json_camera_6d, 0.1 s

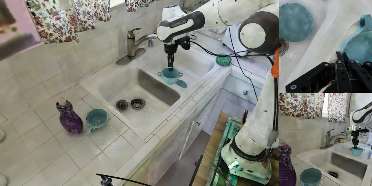R 186 -143 1061, 11 78 62, -18 63 -76, 4. Camera 761, 0 -68 -73
{"arm": {"position": [0.186, -0.143, 1.061], "rotation": [0.977, 0.029, -0.211, -0.183, 0.627, -0.757], "gripper": 0.004}}

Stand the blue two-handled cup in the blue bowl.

{"arm": {"position": [0.211, -0.170, 1.079], "rotation": [0.954, 0.087, -0.287, -0.279, 0.613, -0.740], "gripper": 0.000}}
